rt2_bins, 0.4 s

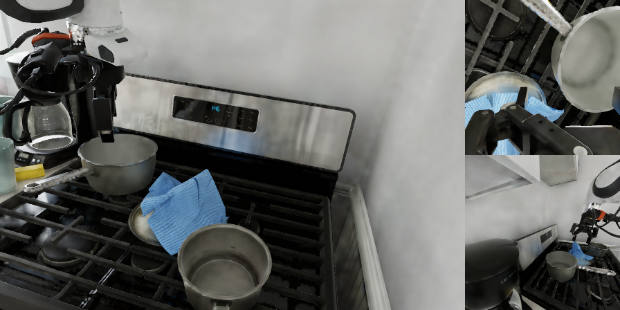R 547 -141 233, 18 15 -97, 74 63 23, 87. Camera 124 -605 474, 83 35 -43, 43 -90 10

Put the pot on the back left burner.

0 128 128 126 128 128 129 1
